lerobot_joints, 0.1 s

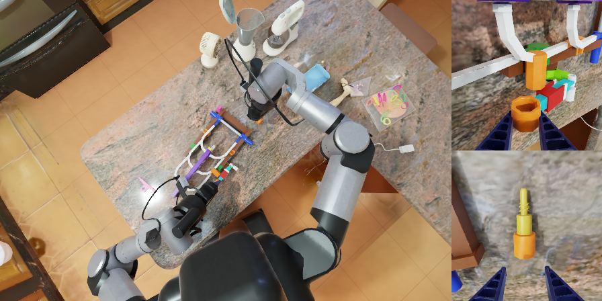R joints -77 -68 64 -75 -92 89 -79, 426 -339 69, 0 0 -100, 25 -97 0, 38. L joints -41 36 -50 -139 39 79 -23, 258 -68 64, 29 -58 -76, 34 -68 65, 26. Camera 223 -84 960, 15 -7 -99, -43 -90 0
{"right_j1.pos": -77.1, "right_j2.pos": -68.4, "right_j3.pos": 63.9, "right_j4.pos": -74.9, "right_j5.pos": -91.6, "right_j6.pos": 88.8, "right_j7.pos": -79.1, "right_grip.pos": 37, "left_j1.pos": -41.0, "left_j2.pos": 36.1, "left_j3.pos": -49.7, "left_j4.pos": -139.3, "left_j5.pos": 38.6, "left_j6.pos": 79.5, "left_j7.pos": -23.5, "left_grip.pos": 25}

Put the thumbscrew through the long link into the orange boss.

{"right_j1.pos": -77.1, "right_j2.pos": -68.4, "right_j3.pos": 63.9, "right_j4.pos": -74.9, "right_j5.pos": -91.6, "right_j6.pos": 88.8, "right_j7.pos": -79.1, "right_grip.pos": 37, "left_j1.pos": -41.8, "left_j2.pos": 34.7, "left_j3.pos": -50.4, "left_j4.pos": -137.8, "left_j5.pos": 38.1, "left_j6.pos": 79.6, "left_j7.pos": -23.5, "left_grip.pos": 0}
